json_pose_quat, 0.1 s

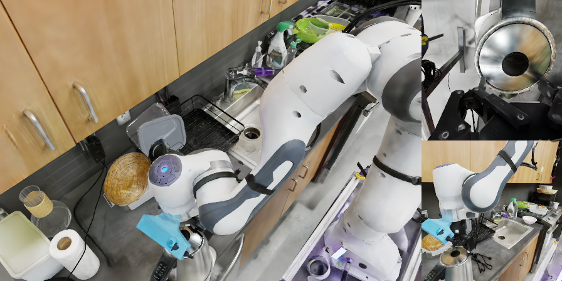R 369 310 235, 0 -14 -99, 100 7 -1, 88. Camera 86 558 1052, 42 -50 -76, -76 -64 0
{"arm": {"position": [0.369, 0.310, 0.235], "rotation": [0.047, 0.679, 0.730, -0.051], "gripper": 0.088}}

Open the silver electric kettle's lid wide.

{"arm": {"position": [0.368, 0.307, 0.231], "rotation": [0.045, 0.680, 0.730, -0.046], "gripper": 0.066}}
